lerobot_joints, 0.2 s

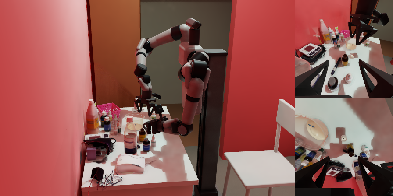R joints -67 15 -84 -104 -52 -40 -62, 285 115 148, 11 9 -99, -65 76 0, 79. L joints 34 123 -22 -119 56 -68 -23, 265 260 143, 49 -84 -23, -86 -51 0, 84. Camera 425 1803 857, -9 -94 -34, -100 9 0
{"right_j1.pos": -67.1, "right_j2.pos": 14.8, "right_j3.pos": -84.1, "right_j4.pos": -103.9, "right_j5.pos": -51.9, "right_j6.pos": -40.2, "right_j7.pos": -62.3, "right_grip.pos": 87, "left_j1.pos": 34.3, "left_j2.pos": 122.7, "left_j3.pos": -22.0, "left_j4.pos": -119.5, "left_j5.pos": 55.5, "left_j6.pos": -68.1, "left_j7.pos": -22.6, "left_grip.pos": 93}

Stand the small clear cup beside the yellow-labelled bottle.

{"right_j1.pos": -67.4, "right_j2.pos": 15.0, "right_j3.pos": -83.9, "right_j4.pos": -104.1, "right_j5.pos": -51.8, "right_j6.pos": -40.4, "right_j7.pos": -62.3, "right_grip.pos": 89, "left_j1.pos": 34.3, "left_j2.pos": 122.7, "left_j3.pos": -22.0, "left_j4.pos": -119.5, "left_j5.pos": 55.5, "left_j6.pos": -68.1, "left_j7.pos": -22.6, "left_grip.pos": 94}
